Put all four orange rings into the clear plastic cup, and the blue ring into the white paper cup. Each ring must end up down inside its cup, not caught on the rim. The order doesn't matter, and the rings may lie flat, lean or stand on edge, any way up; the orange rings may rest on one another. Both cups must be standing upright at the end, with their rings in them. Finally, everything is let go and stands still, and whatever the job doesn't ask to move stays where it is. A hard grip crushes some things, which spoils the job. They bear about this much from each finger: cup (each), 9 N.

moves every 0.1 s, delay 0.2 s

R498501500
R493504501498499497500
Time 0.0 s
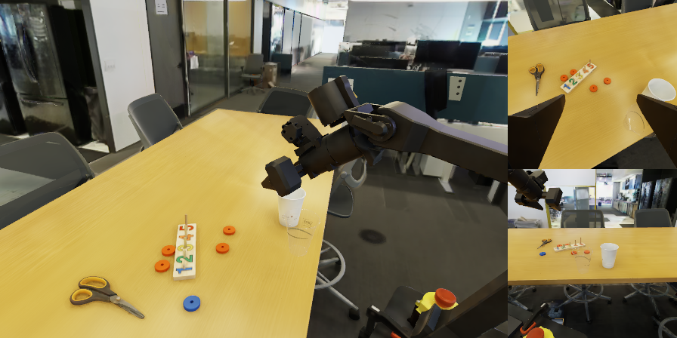C525 R514571386441563551565500576086

R485509501495497495500
R478514501493496493500
R472519500492495491500
R467523499491494488500
R463529497490493486500
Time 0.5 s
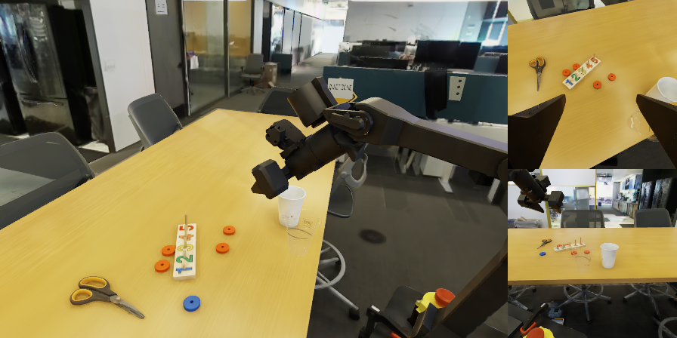C525 R508576386444571544562500578086

R461535494490492485500
R460541490490492484500
R461545487490492484500
R463548484490492483500
R467549481490492483500
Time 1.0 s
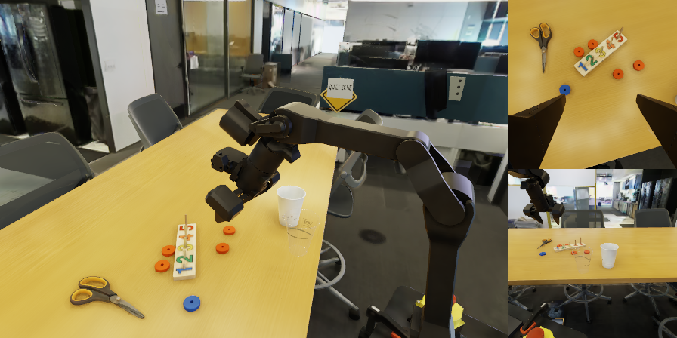C525 R489593382461589523551500586086

R472550479491492483500
R477549477492493484500
R482545478494494485500
R487541479495494487500
R491533483496495490500
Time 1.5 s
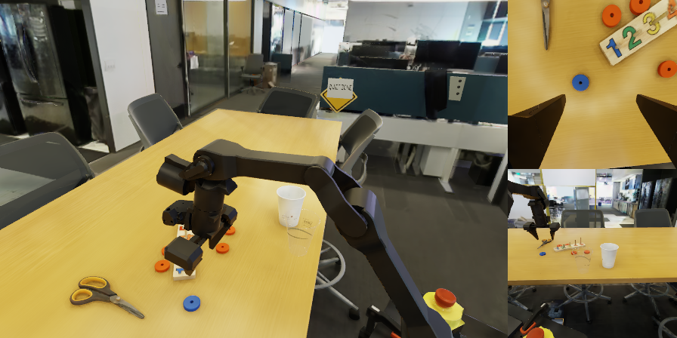C525 R475618371487599506539500592086

R494525487497497492500
R497514493499498496500
R499505497
hold
hold
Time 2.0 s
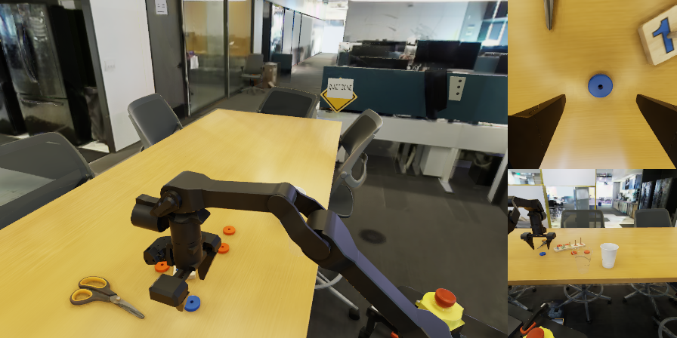C525 R472631364501600500534500594086

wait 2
R499501501500500500494
R499504502500500499494
R498504501500500499489
R498505500500500500489
R498503501500500500489
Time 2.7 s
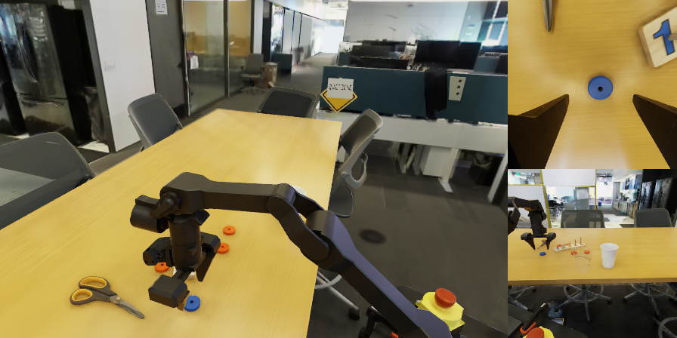C525 R472632364501600500534500594076

R499503501500500500491
R499504500500500500493
R499505500
R499504500
R499505500499500499500
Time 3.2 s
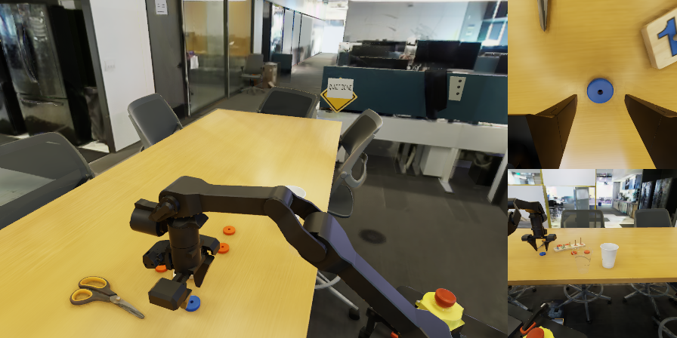C525 R472634365502600500534499594057

R499505500
R499504500
R500504500
R500505499
R499505499500500499500
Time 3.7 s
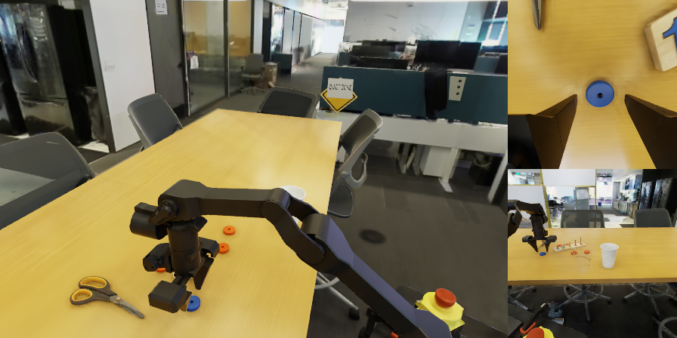C525 R472637365503600500534499594057

R499504500
R499504500
R500504499
R499502499500500500494
R500501499500500499494
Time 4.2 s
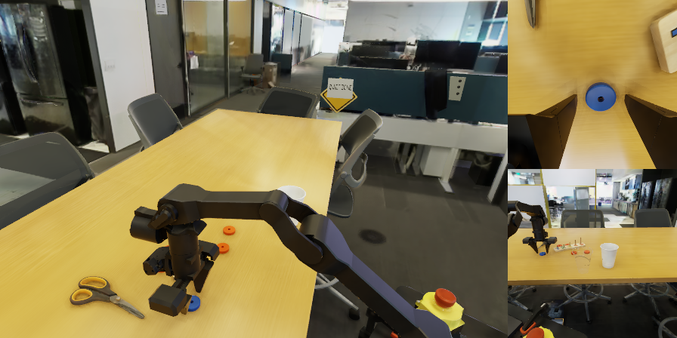C525 R472639365504600499534499594057

R500500500500500500489
R500500500500500500489
R499500500500500500489
R499500499500500500489
R499500500500500500489
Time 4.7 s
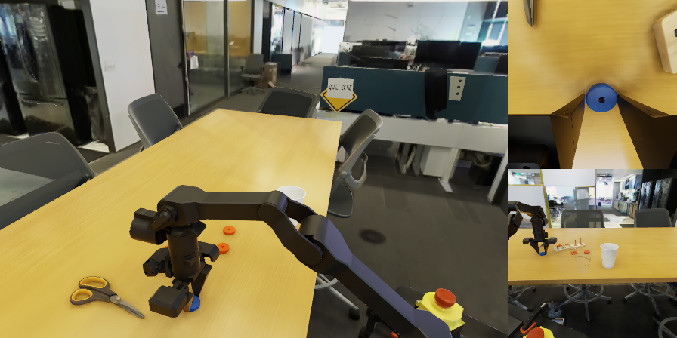C525 R472639365504600499534499594038

R500500500500500500489
R500500500500500500489
R500500500500500500494
R500500500500500500494
R500500500500500500494
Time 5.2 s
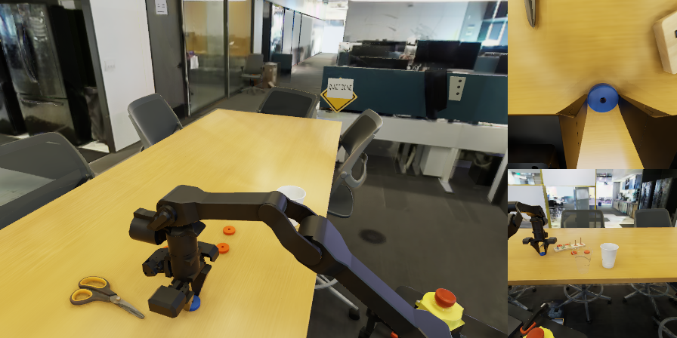C525 R471639365504600499534499594032

R500500500500500500505
hold
hold
R503492503
R505482506500501502500
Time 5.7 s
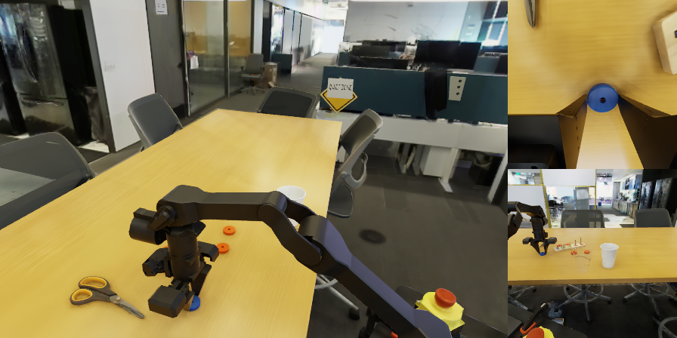C525 R471639365504600499534499594033

R511472516502505503500
R517467524503509504500
R521467528504511504500
R523468530505512504500
R524470530505512505500
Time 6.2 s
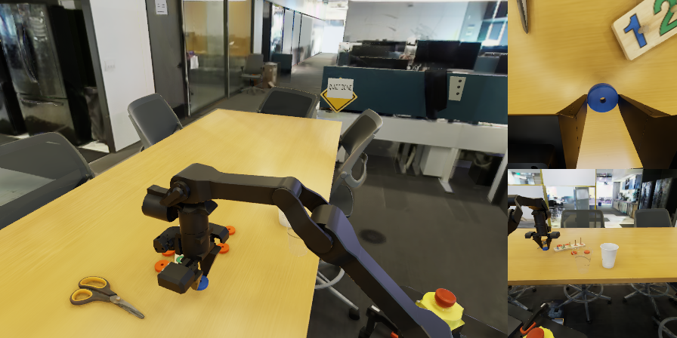C525 R476628372501600502541498591033

R524471531505512505500
R524472532505512505500
R524472533505512505500
R522475528504510504500
R518478524503508504500
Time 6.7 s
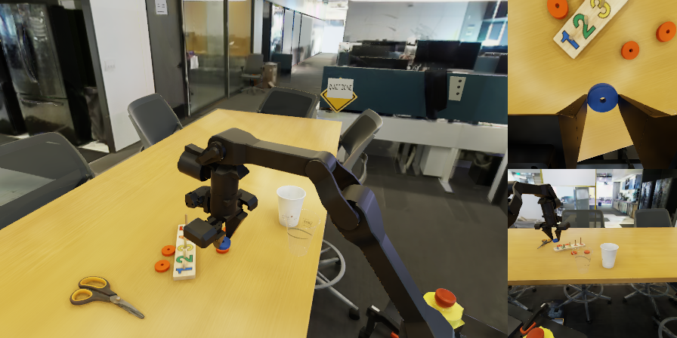C525 R488613388494599511560495580033

R510488513502504502500
R503496504
hold
hold
hold
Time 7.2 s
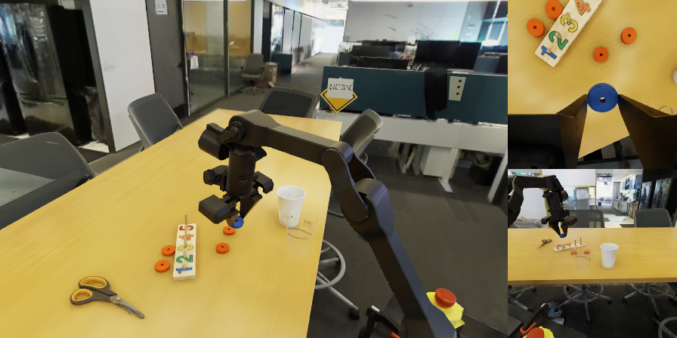C525 R493607396491598515567495574033

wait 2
R503500508500502501500
R511500529502507504500
R525500556504513507500
R540500576506517508500
R554499586507519509500
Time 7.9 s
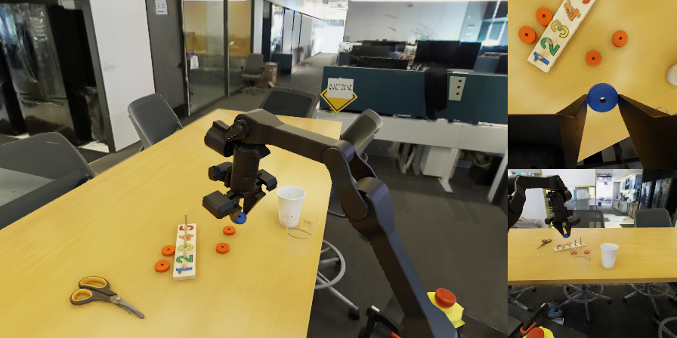C525 R496607404489598518572495569033

R563498585508519508500
R566498574508518507500
R559497557508515505500
R538497534505509503500
R515499513502503501500
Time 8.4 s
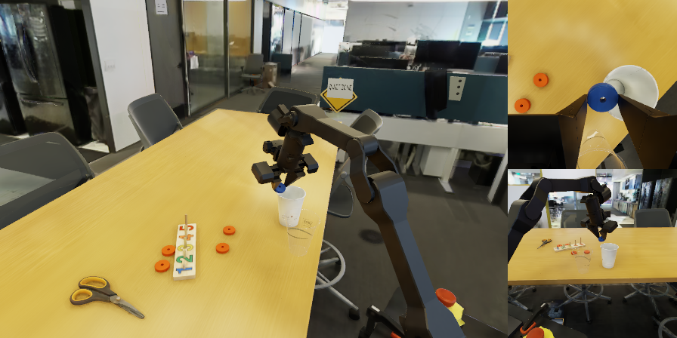C525 R525607443485593534591499542033

R501500502
hold
hold
hold
hold
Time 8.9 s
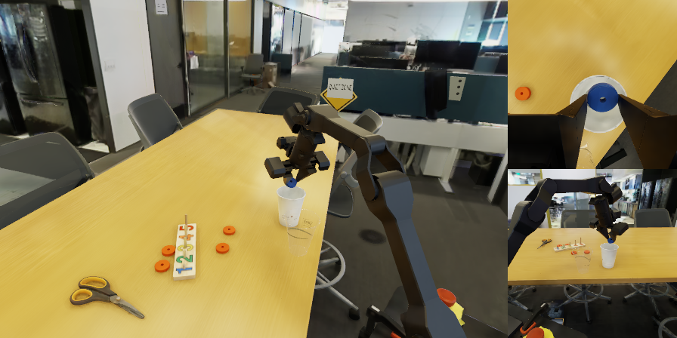C525 R531607449485591538593500537033

R500502500
R500504500
R500504500499500500500
R500504500
R500504501
R500504500
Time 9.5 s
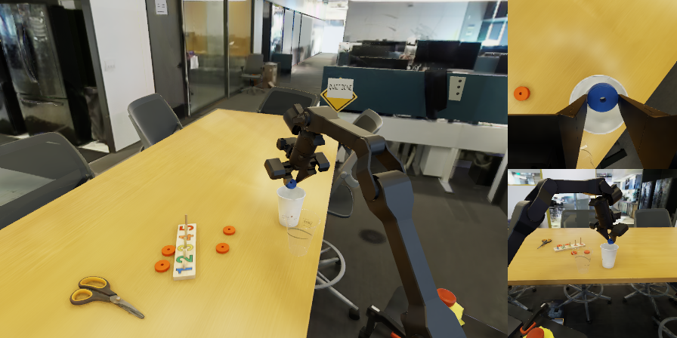C525 R531608449485592537593500537033

R500503500499500499500
R500504500
R500504501
R499505501499500500500
R499505501
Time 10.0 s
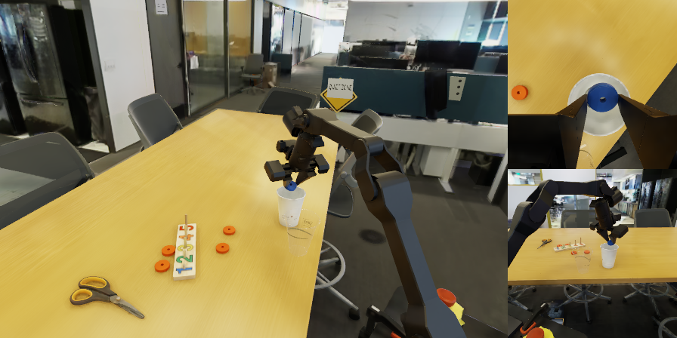C525 R531610449486592536593500537033

R500504500498500500500
R500504500
R500504500
R500505500499500499500
R500505501
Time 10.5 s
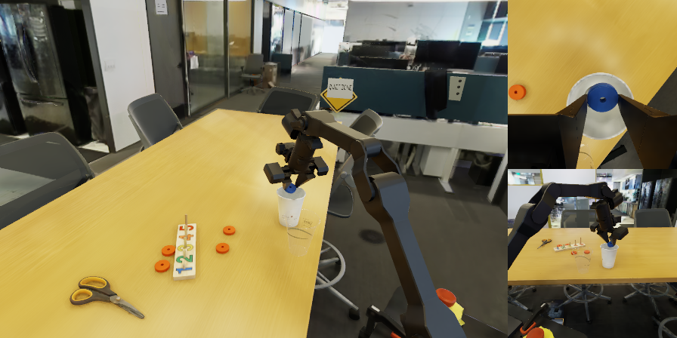C525 R531612449486593534593500537033

R500504501
R500503500
R500504500
R501503501499500500500
R500504501
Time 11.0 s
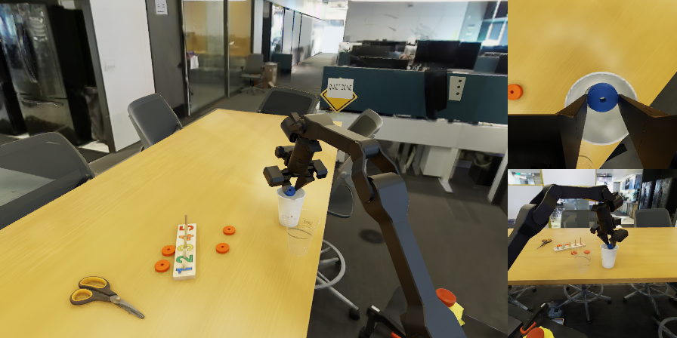C525 R531614450487593533593500537033

R500504501499500499500
R500505500
R500504501
R501504501499501500500
R501504501
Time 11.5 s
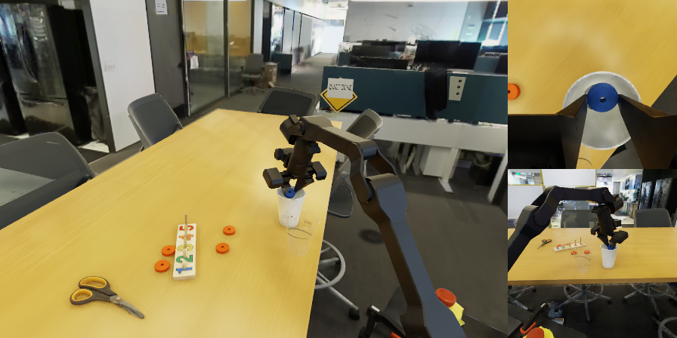C525 R531616450487594532593500538033

R500505500
R499505500499500499500
R500505500
R500503500
R500504500499500500500
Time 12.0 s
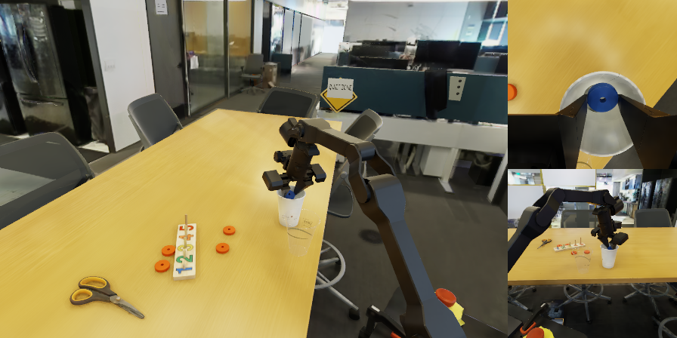C525 R531618450488594531593500537033

R501505501
R500505501
R500505500499500500500
R500505501
R499504501499500499500
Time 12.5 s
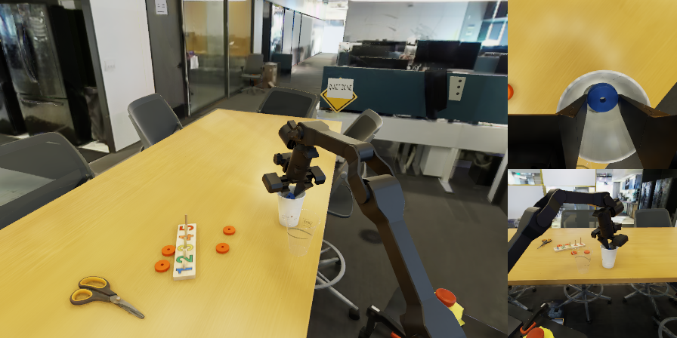C525 R531620450488595530593500537033

R500502500
hold
hold
hold
hold
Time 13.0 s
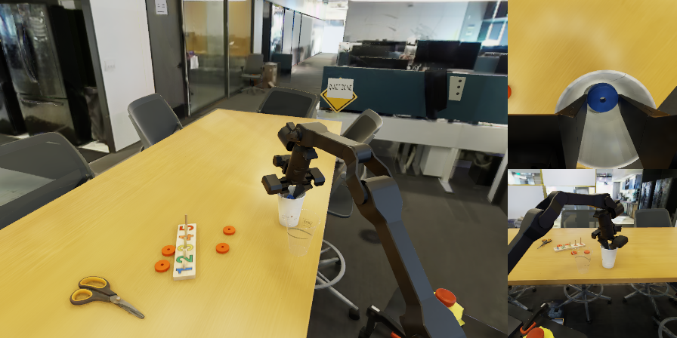C525 R531622450489595528593500538033

R500500500500500500514
R500499500500500500508
hold
hold
hold
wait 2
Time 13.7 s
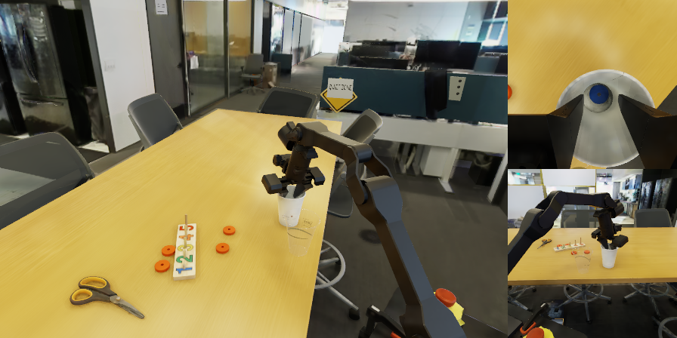C525 R531621450489595529593500537041

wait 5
R501492500501500501500
R501484499503500501500
R498472497505500503500
R495465495507500503500
R484466492507497504500
R476471490507493504500
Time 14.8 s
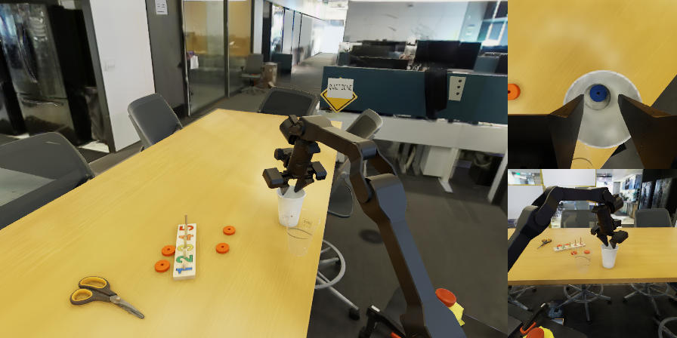C525 R531614449487594533593500538041

R471475489507491504500
R470476488507491504500
R474479489506492503517
R477481491505493503517
R488490496502497502506
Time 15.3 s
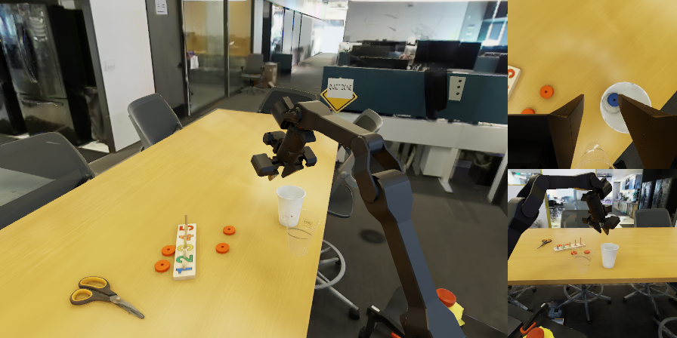C525 R518600444477588542588501548046

R495496499
hold
hold
hold
hold
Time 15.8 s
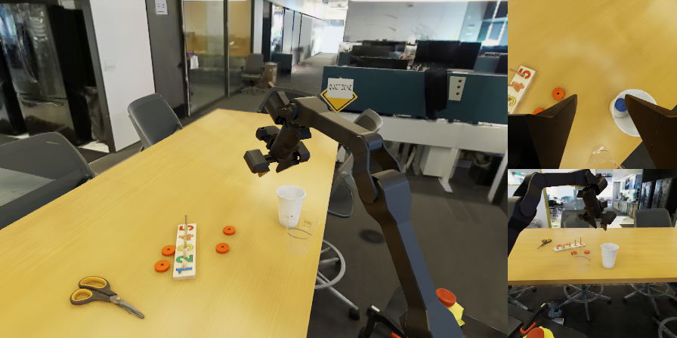C525 R514597443473586543585501552058

R497502500501499500500
R487513499501497500500
R475525496501495501500
R465536492502494501500
R461543487502493501500
R461546482503493501500
R465545478503493501500
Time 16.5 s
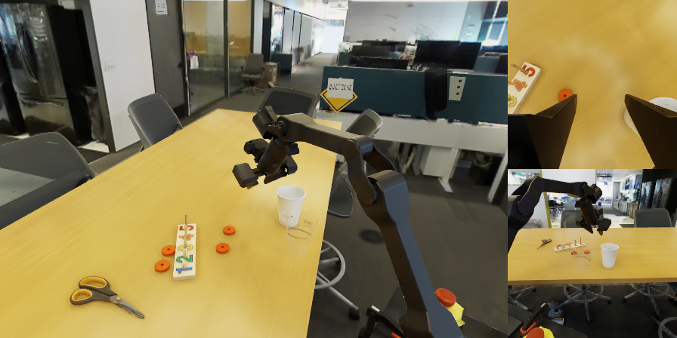C525 R503608440469585542581501558058

R471540477502494501500
R479531480501495501500
R488518487501497501500
R496507495
hold
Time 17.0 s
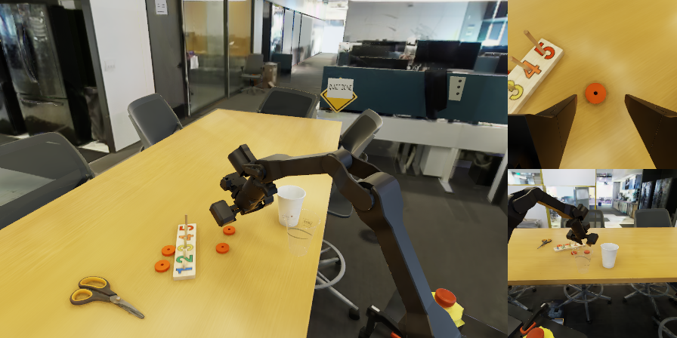C525 R489628430463583541575500567058

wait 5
R499502501
R499504501
R499504502
R499505502
R499504502
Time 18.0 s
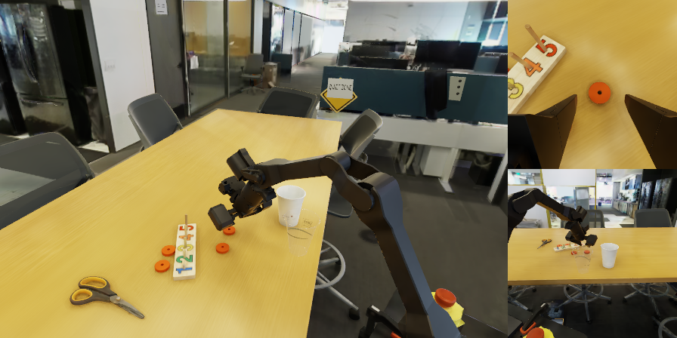C525 R488629429462583542574500567058

R499503501
R500503501
R499503501
R499505501
R498504501
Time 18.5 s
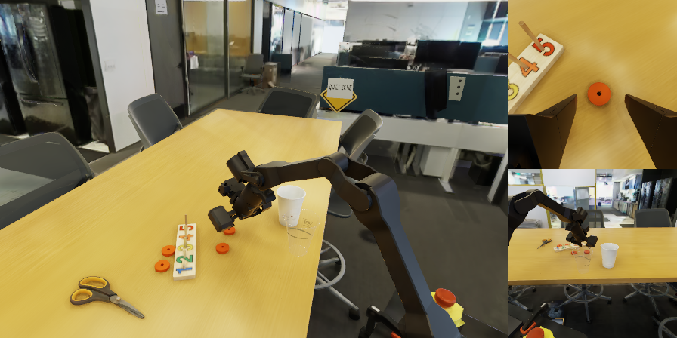C525 R488631430462583542574500567058

R499504501
R499505502
R499504502
R499503501
R499503500
